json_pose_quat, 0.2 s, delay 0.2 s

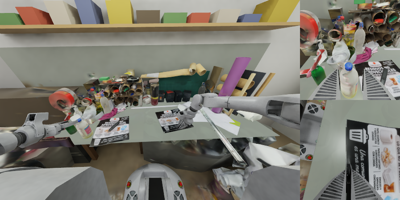R 408 -233 37, 14 22 -97, 96 19 18, 8. L 298 581 230, 86 6 -50, 7 -100 0, 59. Base. Camera -122 25 651, 86 1 -51, 0 -100 -2
{"right": {"position": [0.408, -0.233, 0.037], "rotation": [0.017, -0.621, -0.773, -0.130], "gripper": 0.008}, "left": {"position": [0.298, 0.581, 0.230], "rotation": [0.019, -0.867, -0.029, -0.498], "gripper": 0.059}, "base": [0.000, 0.000, 0.000]}

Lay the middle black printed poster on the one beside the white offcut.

{"right": {"position": [0.408, -0.232, 0.028], "rotation": [0.018, -0.621, -0.772, -0.130], "gripper": 0.030}, "left": {"rotation": [0.019, -0.866, -0.030, -0.498], "gripper": 0.060}}
